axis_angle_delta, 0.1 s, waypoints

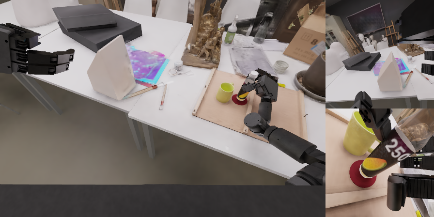R 681 -449 130, 59 50 -64, -65 76 -1, 35, tips -59 -72 131, -70 -116 136, -43 -128 132, -6 -90 64. L 452 378 477, 83 31 -46, 31 -95 -6, 129, tips -61 48 147, -95 192 126, -74 219 119, -11 105 32. Base. Camera 58 -3 720, 61 1 -79, 1 -100 -1

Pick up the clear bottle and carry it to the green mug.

right position: 0.0 0.1 -0.2; rotation: -0.73 -0.63 0.27 0.2; gripper: 0.0; thumb: 0.0 0.1 0.2; index: 0.0 0.0 0.0; middle: 0.0 0.1 -0.1; ring: 0.0 0.0 0.0
left position: 0.0 0.0 -0.1; rotation: -0.74 0.29 -0.61 0.4; gripper: 12.9; thumb: 0.0 0.0 0.0; index: 0.0 0.0 0.0; middle: 0.0 0.0 0.0
base: 0.0 0.0 0.0
